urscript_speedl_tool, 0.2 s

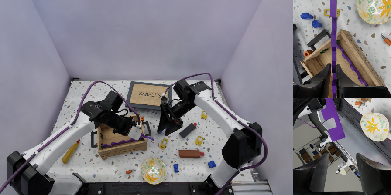R 81 631 314, -72 62 -31, 63 77 8, 52. L -57 665 332, 65 76 -1, -38 32 -87, 8. Camera 871, 2 78 62, 100 -2 0

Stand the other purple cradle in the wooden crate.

speedl(in_tool([-0.001, 0.005, 0.002, -0.01, -0.02, 0.02]), a=5) # right
rq_move(101) # right
speedl(in_tool([-0.138, -0.131, -0.043, 0.19, -0.67, -1.07]), a=5) # left
rq_move(255) # left
